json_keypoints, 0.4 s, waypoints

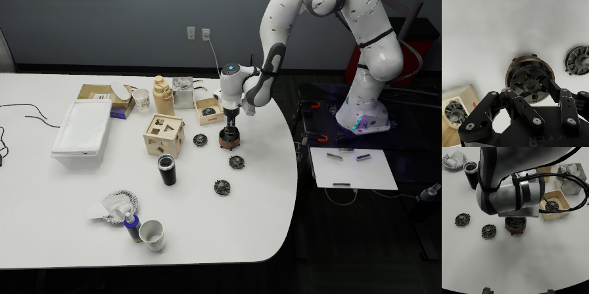R 525 5 95, -3 -1 -100, -1 100 -1, 59. Camera 533 977 1140, 3 -64 -77, -100 -4 0
{"arm": {"points": [529.0, 6.7, 214.6, 525.8, -34.0, 95.1, 525.0, 44.8, 94.3]}}

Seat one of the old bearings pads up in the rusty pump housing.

{"arm": {"points": [534.3, 7.4, 199.4, 532.9, -12.2, 79.5, 532.5, 26.1, 79.4]}}
